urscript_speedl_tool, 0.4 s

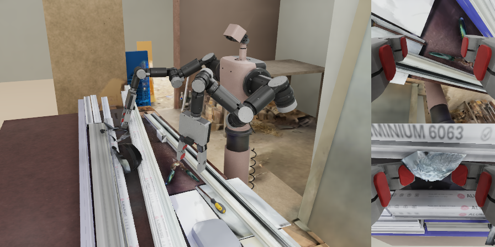R -448 848 2267, -30 95 -6, 23 1 -97, 46. L 24 720 1420, -7 97 24, -74 -21 64, 106. Camera 866, 0 34 94, 100 0 0

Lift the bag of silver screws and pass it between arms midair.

speedl(in_tool([-0.035, 0.002, -0.095, 0.00, 0.02, 0.00]), a=5) # right
rq_move(149) # right
speedl(in_tool([0.000, 0.000, 0.000, 0.00, 0.00, 0.00]), a=5) # left
rq_move(1) # left
